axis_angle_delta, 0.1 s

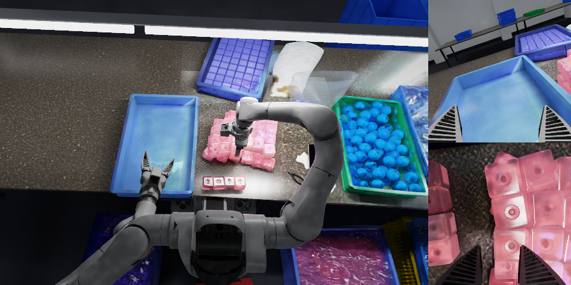R 461 -103 136, 0 0 -100, 100 -9 0, 55. L 368 262 222, 93 0 -36, -12 -95 -30, 119. Camera -124 24 1289, 47 -1 -88, 2 -100 2

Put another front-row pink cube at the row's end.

right position: 0.8 0.0 -0.2; rotation: -0.24 -0.30 0.92 0.4; gripper: 5.6
